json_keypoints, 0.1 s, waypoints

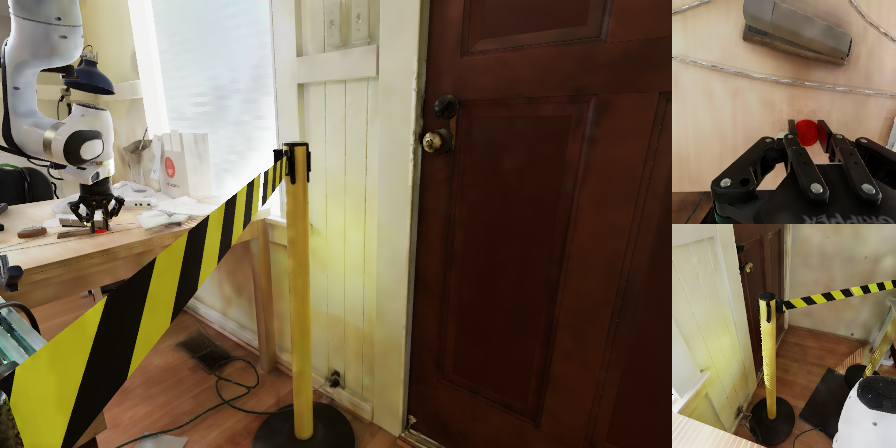R 378 430 39, 1 30 -95, 100 -9 -2, 30. Camera -21 -697 329, 78 56 -28, 58 -81 -1
{"arm": {"points": [377.6, 393.6, 153.2, 353.4, 432.2, 39.3, 403.4, 427.6, 38.2]}}

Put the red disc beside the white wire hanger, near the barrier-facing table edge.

{"arm": {"points": [361.8, 375.4, 157.2, 354.4, 413.3, 43.2, 374.5, 412.0, 43.2]}}
